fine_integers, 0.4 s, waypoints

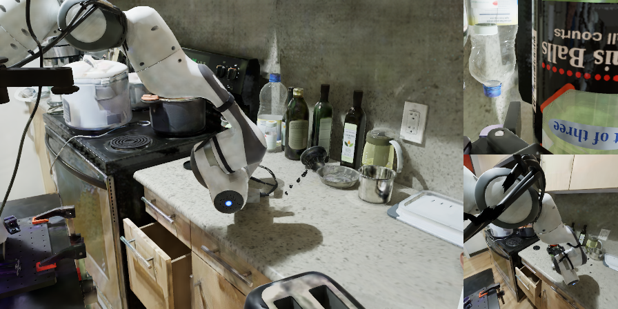R 697 94 563, 49 87 2, -87 49 -1, 88. Camera 162 -957 996, 42 83 -36, 89 -45 -1
69661,9353,56315,-8264,13870,8195,8760

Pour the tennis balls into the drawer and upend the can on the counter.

69654,9361,56491,-8145,14157,8083,8760
